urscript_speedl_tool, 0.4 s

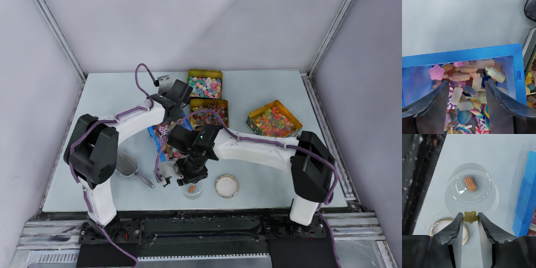R -25 749 289, -34 93 -17, -45 0 89, 18. L -128 741 552, -28 68 68, 94 4 35, 43. Camera 859, 0 85 53, 100 -1 0

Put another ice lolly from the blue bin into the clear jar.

speedl(in_tool([-0.021, 0.004, 0.091, 0.00, 0.00, 0.00]), a=5) # right
rq_move(255) # right
speedl(in_tool([0.002, -0.003, 0.041, 0.03, 0.01, -0.05]), a=5) # left
rq_move(127) # left
